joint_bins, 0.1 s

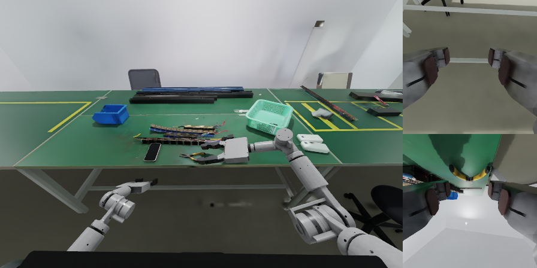R joints 140 -90 72 56 76 -71 -68, 639 10 48, 17 92 -34, -98 19 1, 101. L joints -79 -89 109 -100 17 49 -26, 632 408 -252, 67 -2 -75, -1 -100 2, 102. Torso joints 193. Base. Camera 57 0 683, 77 1 -63, 1 -100 0

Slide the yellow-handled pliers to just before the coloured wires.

128 128 128 127 128 129 126 254 128 128 128 128 128 128 128 255 128 128 128 128
